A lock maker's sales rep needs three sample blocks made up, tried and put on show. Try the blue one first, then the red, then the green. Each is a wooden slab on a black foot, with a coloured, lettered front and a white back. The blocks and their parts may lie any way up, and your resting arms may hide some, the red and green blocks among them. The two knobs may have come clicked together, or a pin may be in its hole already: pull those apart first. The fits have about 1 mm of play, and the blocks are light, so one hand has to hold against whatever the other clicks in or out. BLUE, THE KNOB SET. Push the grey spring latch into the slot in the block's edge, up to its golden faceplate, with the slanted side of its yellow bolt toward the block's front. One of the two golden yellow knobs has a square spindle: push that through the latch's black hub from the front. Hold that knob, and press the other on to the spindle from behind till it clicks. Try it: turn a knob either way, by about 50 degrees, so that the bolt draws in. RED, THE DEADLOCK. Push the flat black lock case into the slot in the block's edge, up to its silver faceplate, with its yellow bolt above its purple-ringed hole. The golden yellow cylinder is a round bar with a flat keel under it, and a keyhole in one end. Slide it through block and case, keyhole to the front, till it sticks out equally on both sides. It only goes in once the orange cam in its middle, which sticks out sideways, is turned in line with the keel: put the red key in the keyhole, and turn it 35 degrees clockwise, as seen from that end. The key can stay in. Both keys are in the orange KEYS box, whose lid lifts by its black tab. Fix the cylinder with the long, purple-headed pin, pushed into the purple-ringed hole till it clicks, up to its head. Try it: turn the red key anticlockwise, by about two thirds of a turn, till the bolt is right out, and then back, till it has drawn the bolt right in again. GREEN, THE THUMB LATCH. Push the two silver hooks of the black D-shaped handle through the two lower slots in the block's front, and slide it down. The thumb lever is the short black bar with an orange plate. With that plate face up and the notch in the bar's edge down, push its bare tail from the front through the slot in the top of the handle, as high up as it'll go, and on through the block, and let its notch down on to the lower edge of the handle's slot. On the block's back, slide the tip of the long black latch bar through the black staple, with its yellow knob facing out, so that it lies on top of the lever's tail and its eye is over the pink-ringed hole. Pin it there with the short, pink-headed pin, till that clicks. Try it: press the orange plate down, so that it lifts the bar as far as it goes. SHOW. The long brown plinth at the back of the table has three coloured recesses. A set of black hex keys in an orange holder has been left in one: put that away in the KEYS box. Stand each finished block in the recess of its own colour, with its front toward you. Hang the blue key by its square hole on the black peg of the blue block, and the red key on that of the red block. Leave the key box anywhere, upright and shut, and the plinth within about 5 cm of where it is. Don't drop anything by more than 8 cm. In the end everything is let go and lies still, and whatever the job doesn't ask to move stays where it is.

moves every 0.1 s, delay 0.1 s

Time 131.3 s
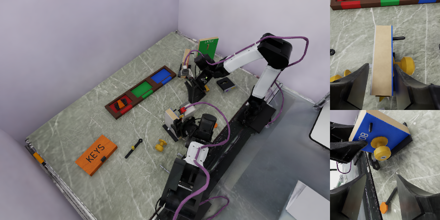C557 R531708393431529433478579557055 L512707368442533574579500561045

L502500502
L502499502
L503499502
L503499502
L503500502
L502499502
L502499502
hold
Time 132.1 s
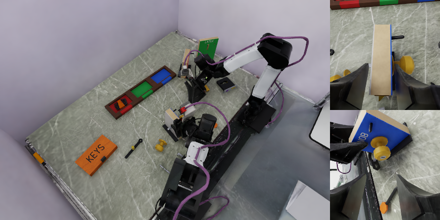C557 R531708393431529433478579557055 L513707368443533575580500560046

hold
hold
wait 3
R499501498500498499500 L501499496
R497503496500496498500 L502497494
R492506493501491497500 L509489484
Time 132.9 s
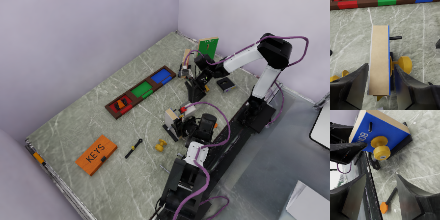C557 R531709392432529433479580557055 L513706368444533576580499560046

R486505492502486498500 L515483474
R486500494502487501500 L513486476498498501500
R488500490501484500500 L511482476496497502500
R491502487499481499500 L509480475493497503500
R487503482497477498500 L506484478488500505500
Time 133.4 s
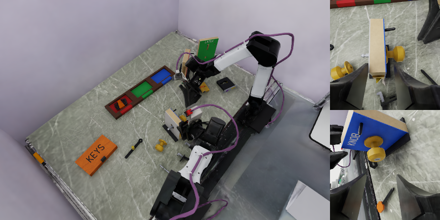C557 R527713391442534426478581554055 L520701362448534578583499556046

R489504478496475498500 L501487483485503505500
R495502476494476498500 L492495489481506506518
R498499476492478498500 L493501493478509506517
R501495480492482499500 L496501496477514506512
R503493483492487499500 L500499497478517505500
